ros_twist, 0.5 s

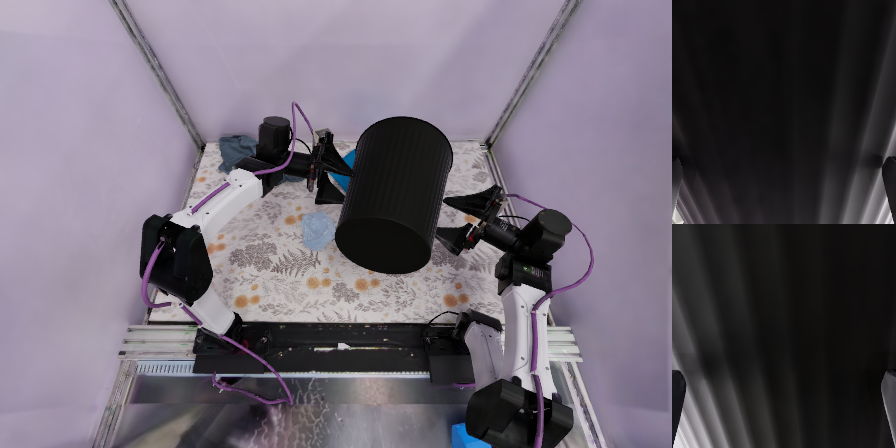R 210 -204 321, 59 80 -2, -20 13 -97, 89. L 282 0 333, -16 -98 -9, 8 -11 99, 89. Camera -121 12 859, 50 2 -87, 1 -100 -2

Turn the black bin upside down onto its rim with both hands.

right_twist: {linear: {x: 0.024, y: -0.065, z: -0.031}, angular: {x: 0.10, y: 0.65, z: -0.30}}
right_gripper: {position: 0.089}
left_twist: {linear: {x: 0.040, y: -0.082, z: -0.047}, angular: {x: 0.22, y: 0.56, z: 0.00}}
left_gripper: {position: 0.089}
